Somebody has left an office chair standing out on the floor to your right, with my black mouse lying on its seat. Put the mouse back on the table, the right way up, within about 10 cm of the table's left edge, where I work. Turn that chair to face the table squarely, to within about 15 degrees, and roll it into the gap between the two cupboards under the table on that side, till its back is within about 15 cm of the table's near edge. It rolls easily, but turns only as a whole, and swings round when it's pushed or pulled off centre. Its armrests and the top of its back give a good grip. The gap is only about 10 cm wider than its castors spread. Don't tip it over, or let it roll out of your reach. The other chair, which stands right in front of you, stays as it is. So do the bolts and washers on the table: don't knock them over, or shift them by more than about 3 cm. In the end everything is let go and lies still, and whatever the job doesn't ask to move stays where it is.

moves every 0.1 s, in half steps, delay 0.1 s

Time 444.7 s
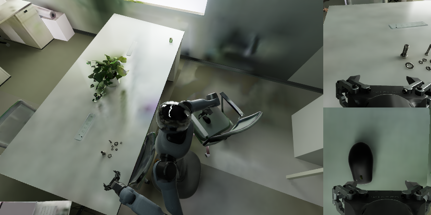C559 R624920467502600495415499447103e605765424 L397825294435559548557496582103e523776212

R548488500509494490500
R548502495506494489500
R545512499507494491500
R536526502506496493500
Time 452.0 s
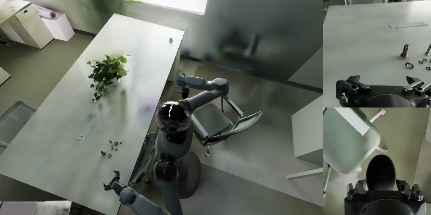C559 R558831490519596521404513526066e609727429 L397825294435559548557496582103e523776212

R323524472486488528490e443512582
R301520455482486529490e428514593
R286516434478486531490e416512594
R279508412476486532490e400512594
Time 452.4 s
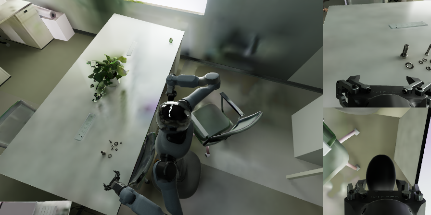C559 R519836481497600508402495517066e596729446 L397825294435559548557496582103e523776212

R281498390474486530490e387512588
R289490369470488526490e376512582
R300482349468488522490e361512573
R318476335468488518490e356510560
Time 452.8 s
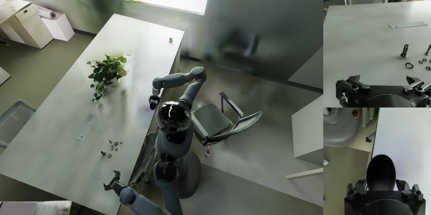C559 R473835454476596485403477511066e572732464 L397825294435559548557496582103e523776212

R342472323469488513490e353508547
R365470318469490509490e353508531
R391468322474492504490e355502517
R412468326477492501490e361502504
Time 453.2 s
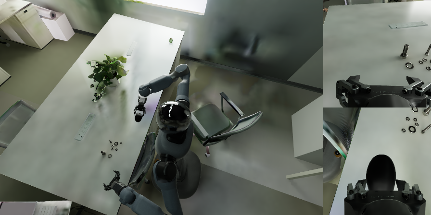C559 R442829415470587461405472511066e541733473 L397825294435559548557496582103e523776212

R437472333478492498490e370502494
R452474349481492495490e381500485
R469478368486492493490e394500479
R477482388489494494490e413500478
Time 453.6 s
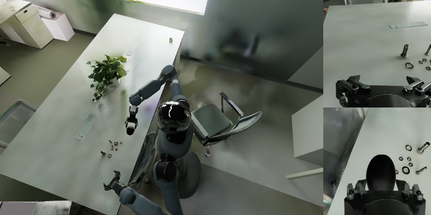C559 R430822381475580446403476509066e515734471 L397825294435559548557496582103e523776212

R486484410491496495490e432498478
R492490438e452498483
R492494466497500499490e474498489
R498496486e490498496
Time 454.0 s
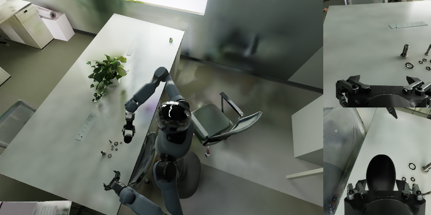C559 R428820363479578441402480508066e502734468 L397825294435559548557496582103e523776212

R496500500
R497502503
R497500503
R497500503
R497502503
R497502503
hold
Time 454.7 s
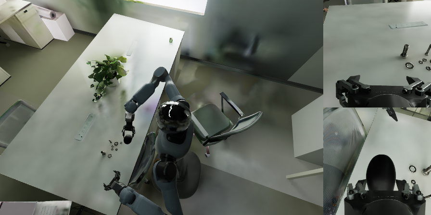C559 R428820362479578440402480508066e500734467 L397825294435559548557496582103e522776212

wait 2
R496502491 L506494510496508502500
R492506482 L514488522494514502500
R490508472 L520480533493522503500e462436462
R487508469 L525476539489526505500e450418454
